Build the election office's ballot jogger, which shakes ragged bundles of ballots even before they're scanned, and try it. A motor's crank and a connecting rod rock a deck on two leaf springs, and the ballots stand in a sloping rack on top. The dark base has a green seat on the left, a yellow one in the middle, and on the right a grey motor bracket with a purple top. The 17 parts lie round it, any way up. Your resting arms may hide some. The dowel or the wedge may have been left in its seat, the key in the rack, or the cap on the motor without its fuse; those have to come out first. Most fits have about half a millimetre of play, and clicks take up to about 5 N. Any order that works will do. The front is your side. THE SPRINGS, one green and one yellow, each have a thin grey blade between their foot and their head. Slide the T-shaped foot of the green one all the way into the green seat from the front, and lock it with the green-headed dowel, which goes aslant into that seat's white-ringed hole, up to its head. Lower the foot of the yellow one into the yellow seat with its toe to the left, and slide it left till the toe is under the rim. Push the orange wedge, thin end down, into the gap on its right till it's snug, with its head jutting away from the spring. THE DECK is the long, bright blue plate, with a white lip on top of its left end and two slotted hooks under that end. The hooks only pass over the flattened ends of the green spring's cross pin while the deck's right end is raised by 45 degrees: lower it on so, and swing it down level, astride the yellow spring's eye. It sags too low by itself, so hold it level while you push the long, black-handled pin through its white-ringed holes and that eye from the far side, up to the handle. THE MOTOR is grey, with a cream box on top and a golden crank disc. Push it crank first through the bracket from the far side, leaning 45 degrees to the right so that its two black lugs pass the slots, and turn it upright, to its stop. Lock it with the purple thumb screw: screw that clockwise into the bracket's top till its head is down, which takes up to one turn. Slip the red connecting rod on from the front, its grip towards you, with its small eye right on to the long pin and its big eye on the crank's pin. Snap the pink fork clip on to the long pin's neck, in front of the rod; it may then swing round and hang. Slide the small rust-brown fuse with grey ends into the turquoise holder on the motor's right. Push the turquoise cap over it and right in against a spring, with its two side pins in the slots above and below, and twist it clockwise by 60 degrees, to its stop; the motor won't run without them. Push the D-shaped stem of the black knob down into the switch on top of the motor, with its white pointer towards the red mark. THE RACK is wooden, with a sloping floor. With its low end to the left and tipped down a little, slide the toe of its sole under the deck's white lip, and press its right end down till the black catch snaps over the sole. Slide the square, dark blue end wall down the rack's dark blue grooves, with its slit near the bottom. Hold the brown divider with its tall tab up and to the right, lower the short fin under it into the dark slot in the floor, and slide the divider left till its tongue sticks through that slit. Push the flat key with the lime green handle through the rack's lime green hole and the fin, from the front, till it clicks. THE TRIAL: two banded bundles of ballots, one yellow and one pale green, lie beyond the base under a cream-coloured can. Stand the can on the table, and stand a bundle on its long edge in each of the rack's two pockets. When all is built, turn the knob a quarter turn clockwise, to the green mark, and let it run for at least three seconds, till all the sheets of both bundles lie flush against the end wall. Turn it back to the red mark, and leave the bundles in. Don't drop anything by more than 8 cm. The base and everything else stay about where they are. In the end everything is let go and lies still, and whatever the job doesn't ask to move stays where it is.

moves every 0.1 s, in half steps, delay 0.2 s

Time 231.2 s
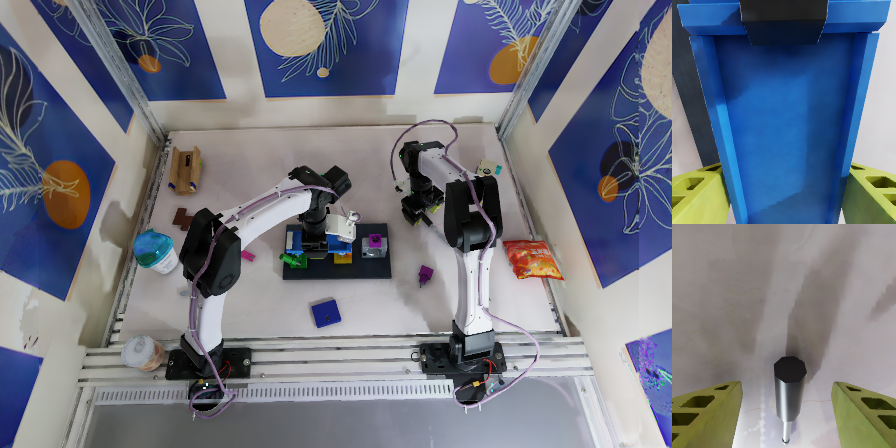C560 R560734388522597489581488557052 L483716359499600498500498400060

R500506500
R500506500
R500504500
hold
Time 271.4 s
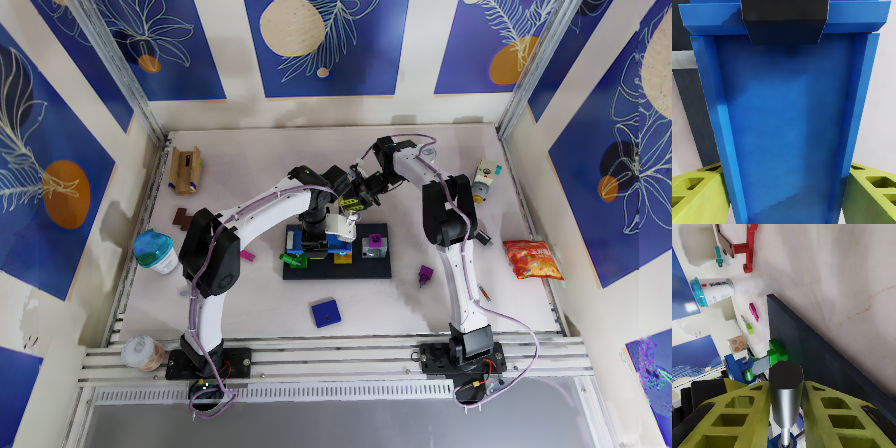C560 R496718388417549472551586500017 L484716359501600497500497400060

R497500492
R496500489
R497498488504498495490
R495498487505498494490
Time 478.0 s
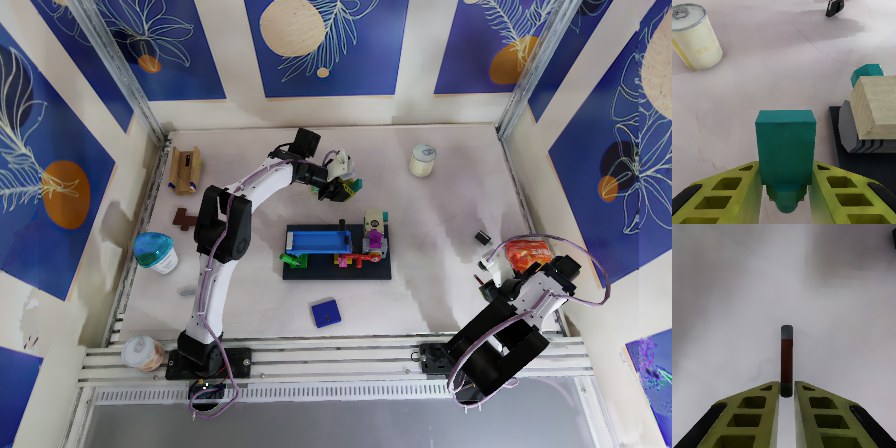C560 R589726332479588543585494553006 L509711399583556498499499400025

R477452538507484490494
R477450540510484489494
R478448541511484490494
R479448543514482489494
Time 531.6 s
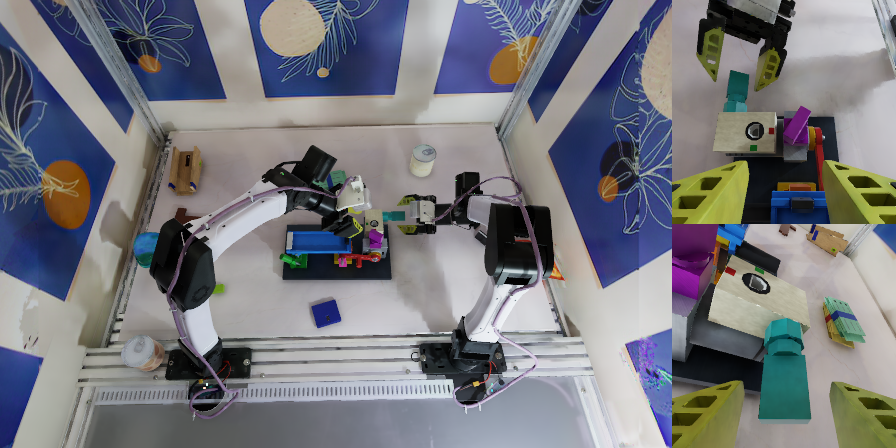C560 R536716380410538521501453588050 L511693362572570499499499400044

R530492470486498502500
R528492469483498503500
R521494470483498503500
R515498469482500505500
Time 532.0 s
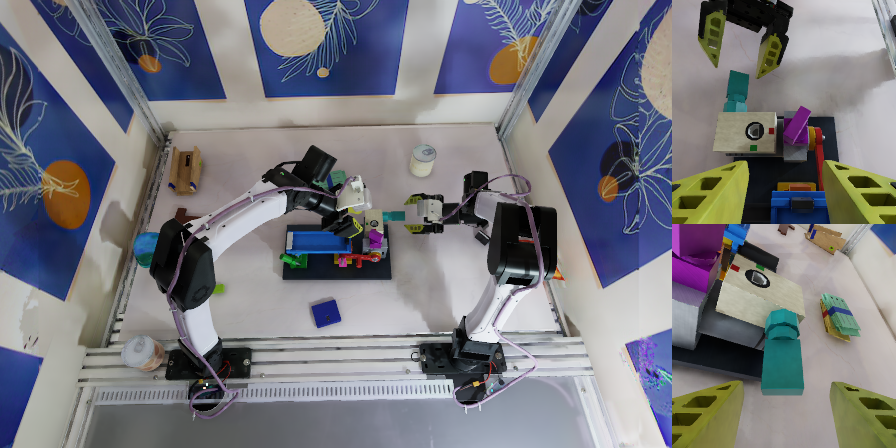C560 R541714380410538521501453589050 L511693362572570499499499400044

R505502471485498504500
R505504480488500503500
R506502487490500502500
R508500493490502502500
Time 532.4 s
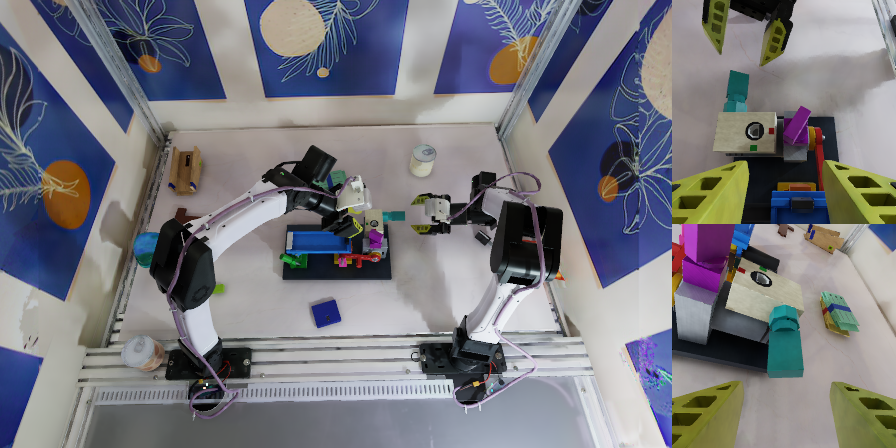C560 R544712378410538521502456590050 L511693362572570499499499400044

R509500495490502502500
R506502492490502502500
R502506490489500504500
R500508487489500504500
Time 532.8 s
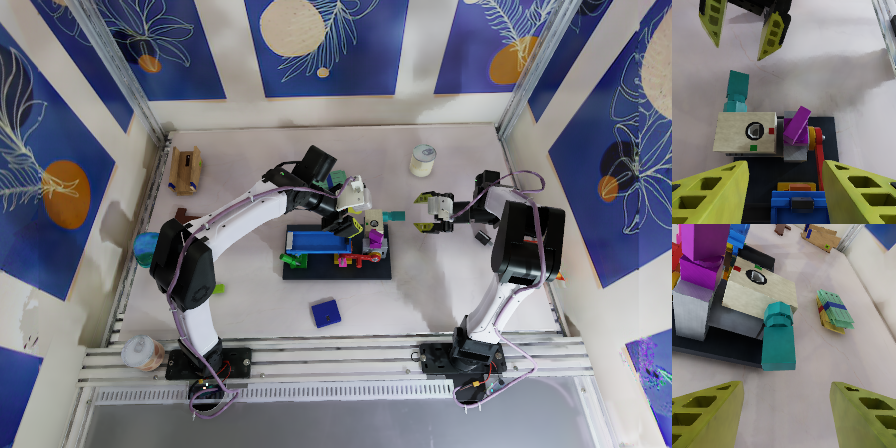C560 R546711379410538522503455589050 L511693362572570499499499400044

R497508488489500504500
R496508485490500502500
R494506484490500502500
R496508485490498502500
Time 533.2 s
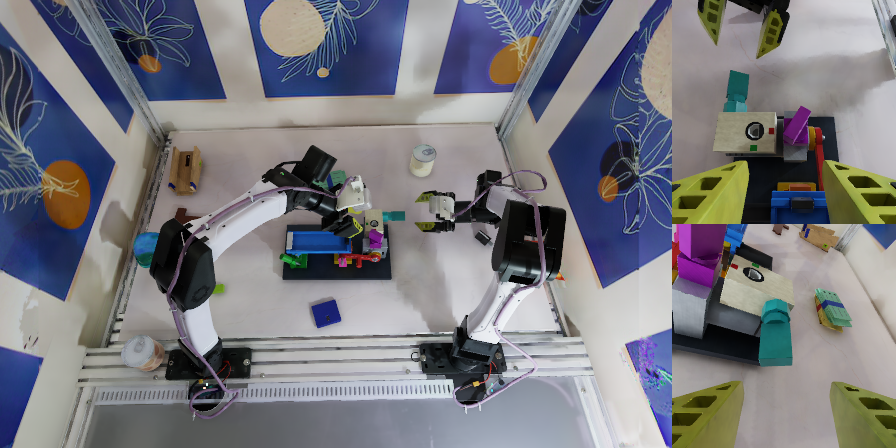C560 R547711379410538523504456590050 L511693362572570499499499400044

R495508487490498502500
R495506487490500502500
R497504492
R498502495
R498502495
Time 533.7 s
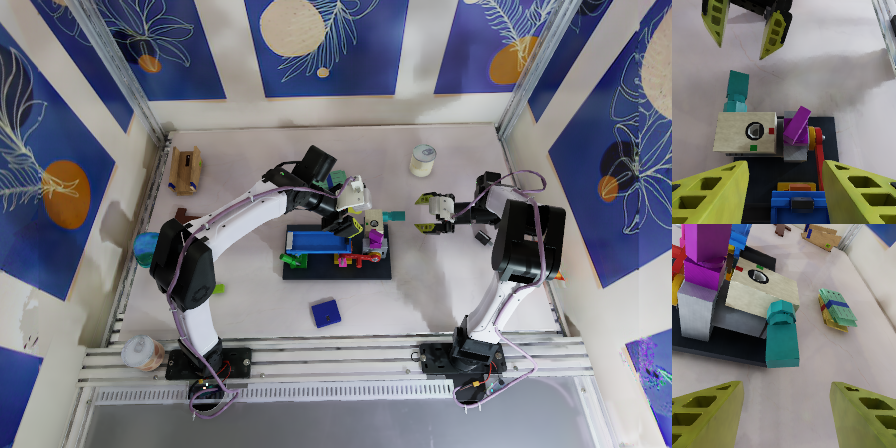C560 R546712378410538521504458591050 L511693362572570499499499400044

R498502495
R498502495
R497502496
R497502496
R497502496
R499502497
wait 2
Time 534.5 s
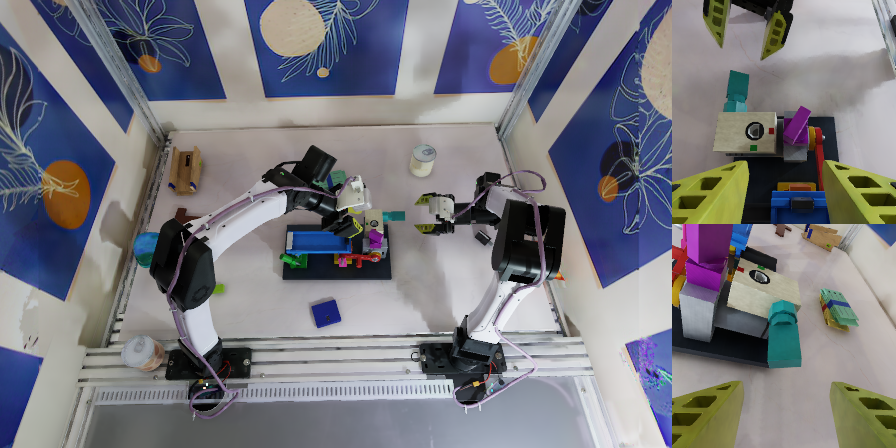C560 R546712378410538521504460591050 L511693362572570499499499400044

hold
R507506494490502493500 L488500503501494498500
R513512491479504488500 L475498506503490499500
R516512490475504484500 L445502503503482499500
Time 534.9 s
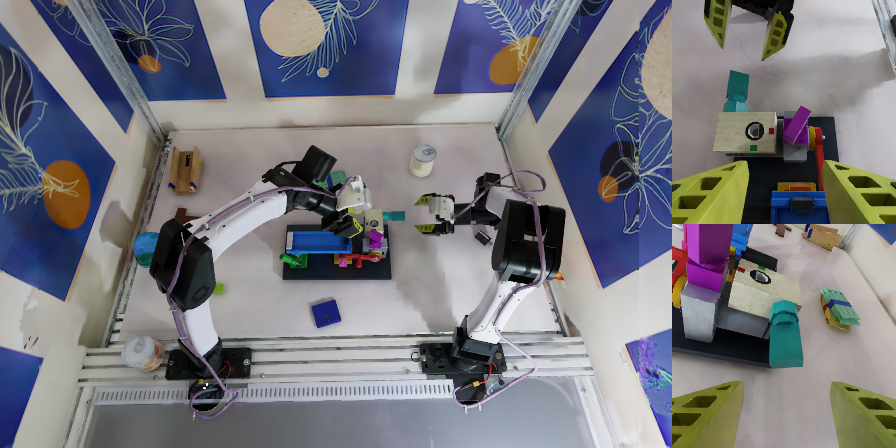C560 R546712378410538521505461592050 L511693362572570499499499400044

R519512493475504482500 L422498501503476499500
R520506501482502482500 L427492501504476497500
R522504504484502482500 L428492501506476496500
R522506504484502482500 L428500499504476497500
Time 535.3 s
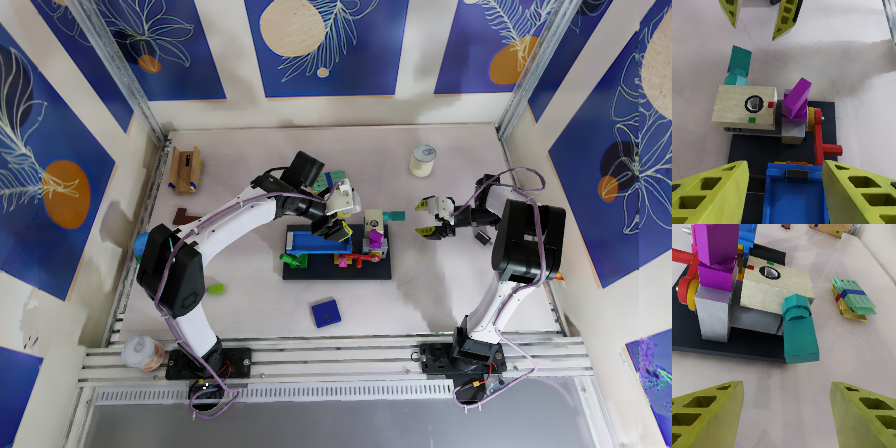C560 R547714375411543517505471596050 L503695362571571503506497400044

R522508504482504482500 L414510495500474500500
R527510504477506478500 L410510495500474500500
R531512506474506475500 L410508493503474499500
R535512506471506473500 L414510490502476501500
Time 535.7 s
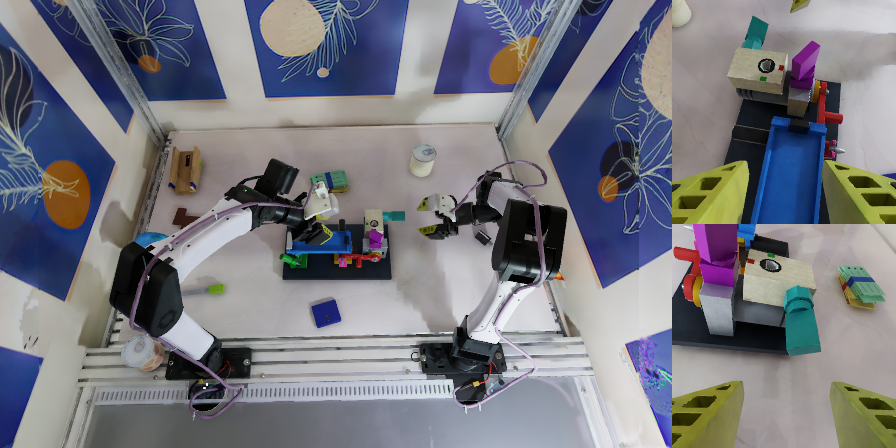C560 R548714375414549515504478597050 L490695360570570511518498402044

R535514506470508470500 L412510489502476501500
R535514501466508468500 L412512489500476500500
R533514500466508468500 L412516485499478502500
R535514501467508467500 L414518481499478502500
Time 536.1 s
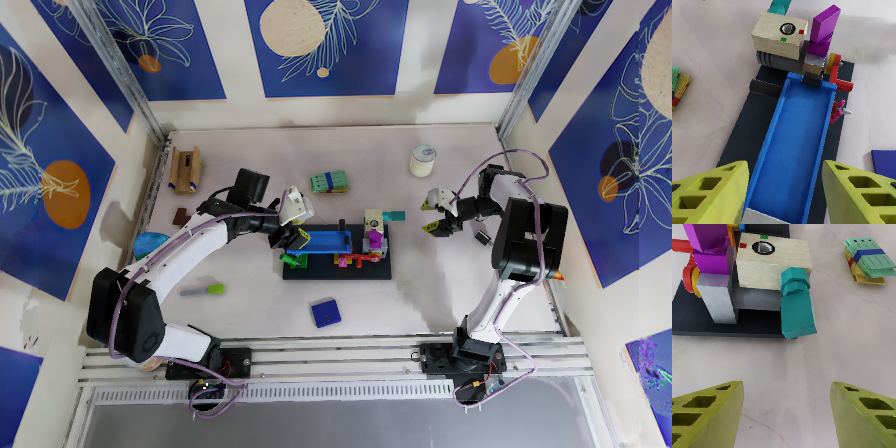C560 R552714376420559511506489599050 L476696359568570521531498405044

R536514499467508467500 L414520477497480501500
R535514497469508468500 L416522471497484501500
R534514498470508466500 L417522469496484500500
R534512498470508466500 L421522467494486499500
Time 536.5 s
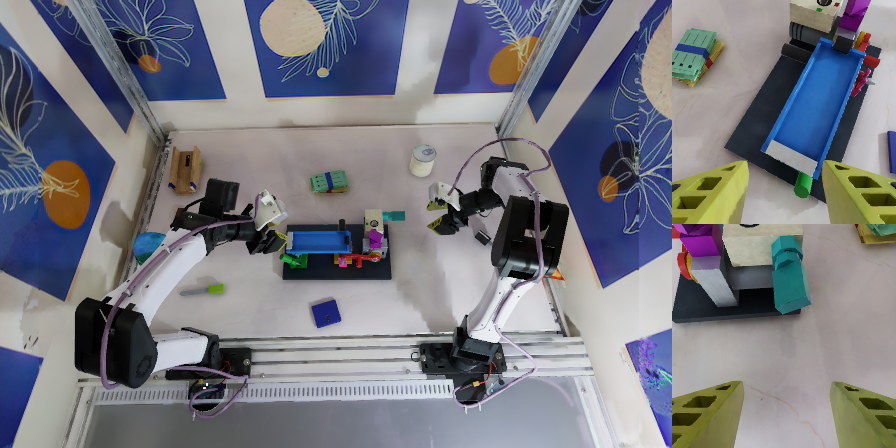C560 R556714376428569507511502599050 L461697359564570532545500411044

R532512498472508467500 L425522467495488497500
R534512498471508464500 L425522467495486497500
R537512497468510460500 L425524467495486497500
R534510498473508463500 L442520468495490497500
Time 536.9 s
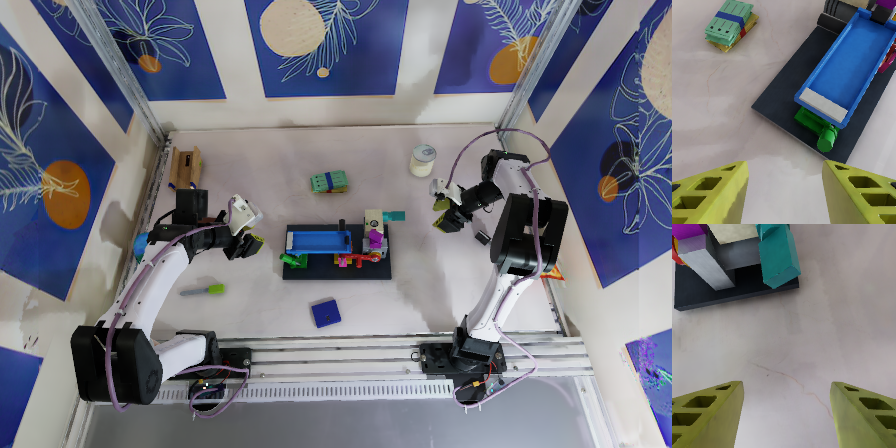C560 R561715376438578501518512598050 L446699358559570541557501418044

R537510496472508460500 L457518473495492496500
R542510496470510455500 L469516476495492496500
R547510500469512450500 L484514477494496495500
R551510500470514446500 L497512479495500496500
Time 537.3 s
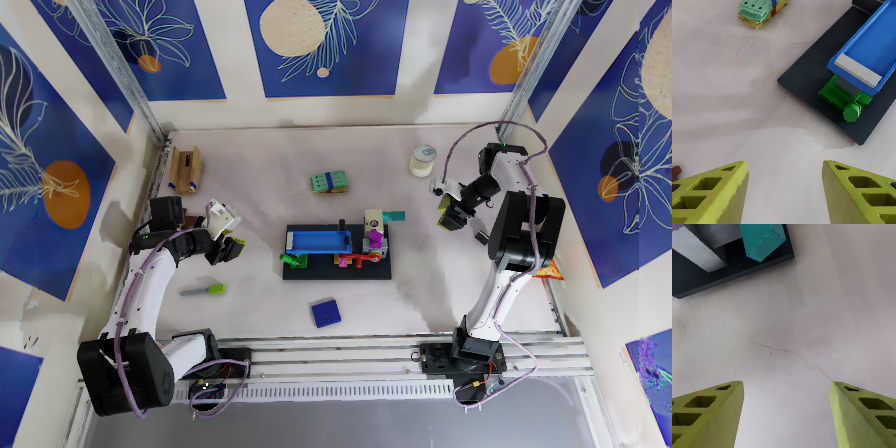C560 R565716376449586495526521594050 L434700357553570548566502425044

R553510496471516444500 L508512479494504495500
R555508495472516442500 L509512480494504495500
R559506497473516441500 L509510480494504495500
R560506500476516440500 L509510480494504495500
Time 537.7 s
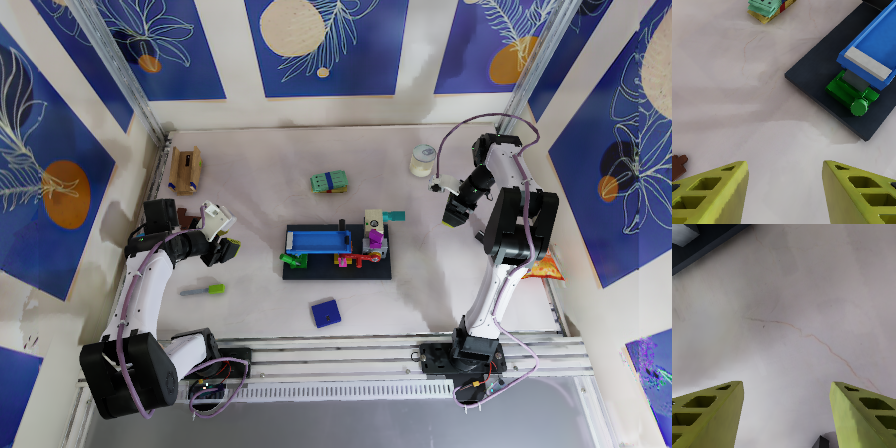C560 R570717377467594487538526589050 L432700357552570549568502427044

R561504498478516439500 L509510482495504496500
R561502498482516436500 L506506487
R562500501484516435500 L503502495
R562498505487514434500
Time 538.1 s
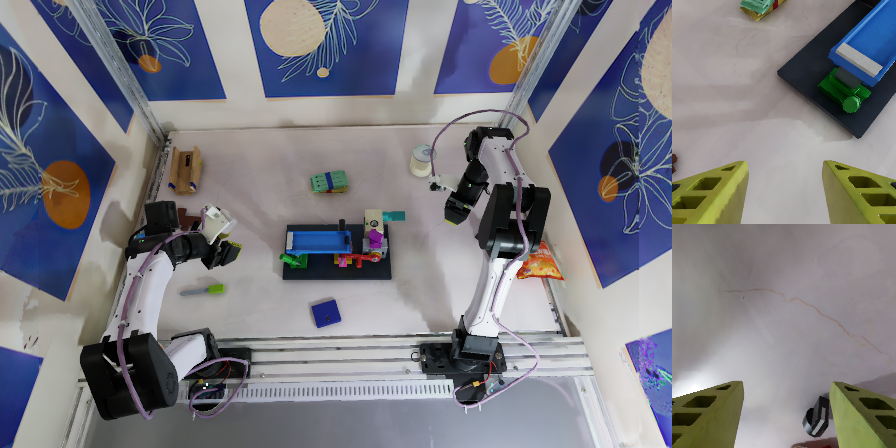C560 R576718378488597479553524581050 L433701355554570547567499426044

R563498508490514433500
R565496509492512432500
R565494509495510431500
R564492510497508432500
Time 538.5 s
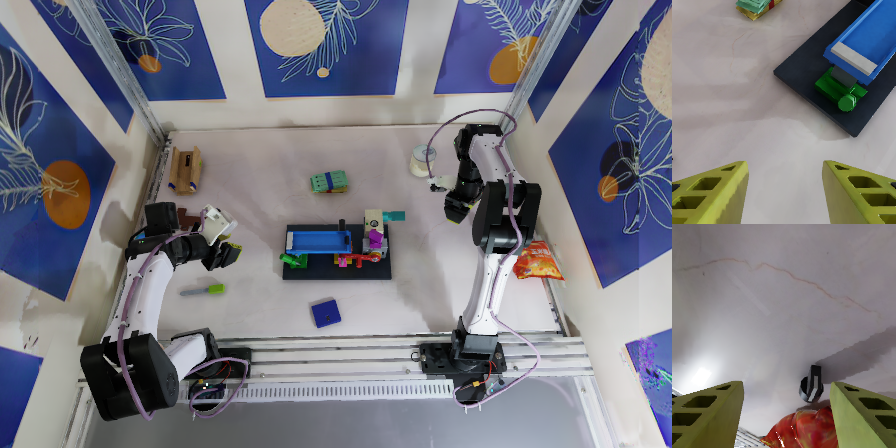C560 R581718378509596473565514574050 L433702354555570547566498425044

R557496510497504441500
R554502508496500447500
R547506503492498461500
R540508499490496471500
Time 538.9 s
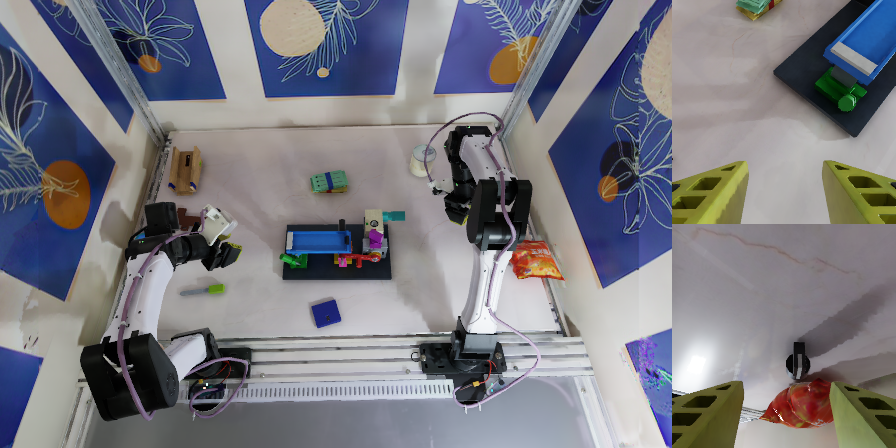C560 R587720378530591470572500570050 L433702354555570547566498425044

R535510497488494479500
R531510495488494483500
R532506493488494483500
R530508492487492485500
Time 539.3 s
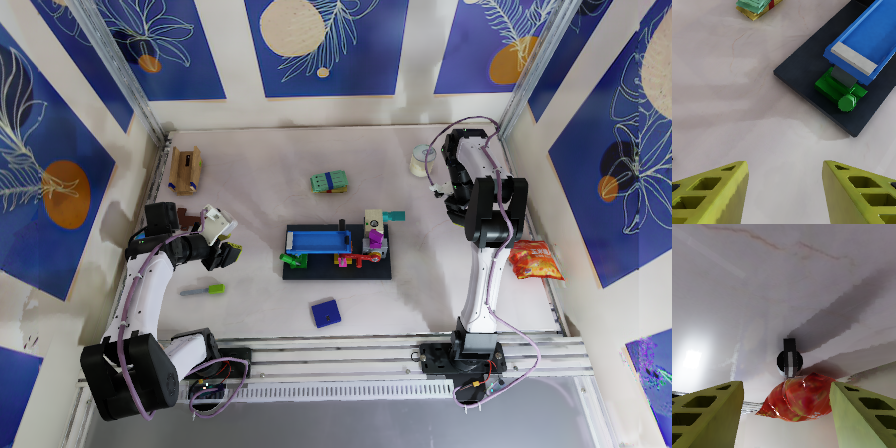C560 R589722378536587467573496569050 L433702354555570547566498425044

R529512490486492487500
R529510490486494487500
R529508490488494488500
R528506491488492488500
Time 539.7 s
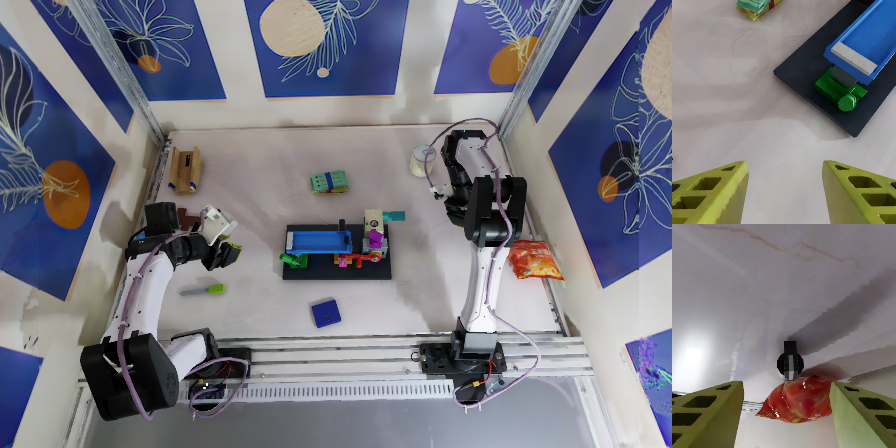C560 R590723378536587466572497569050 L433702354555570547566498425044

R528502493490492489500
R525502494491492487500
R525502494491492487500
R525502494490492489500
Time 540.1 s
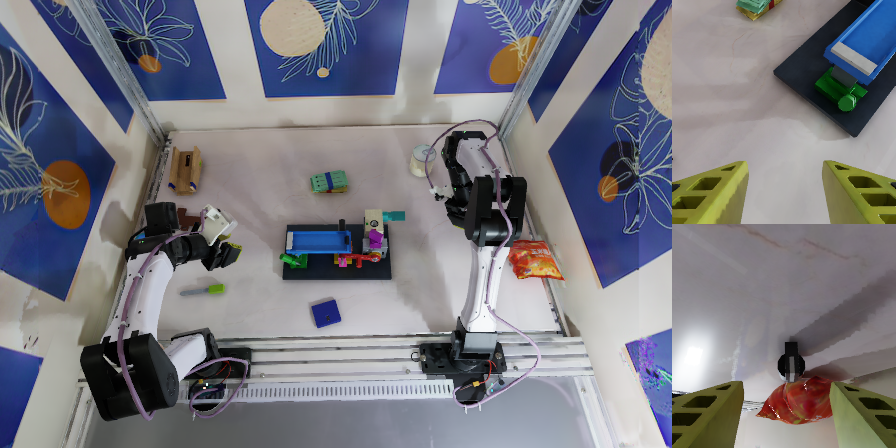C560 R590723377536586465573497569050 L433702354555570547566498425044

R518500495493494492500
R513496495494494495500
R505494498
R501494498
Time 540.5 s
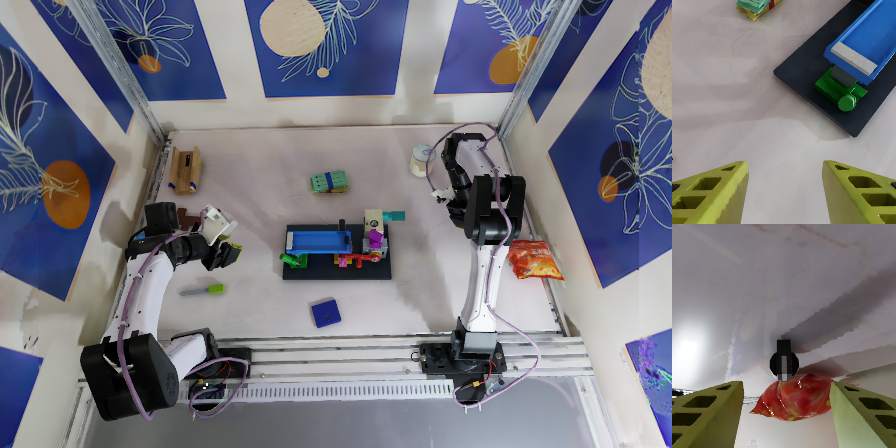C560 R593724377541583463571496570050 L433702354555570547566498425044

hold
hold
R496500503
R498500504
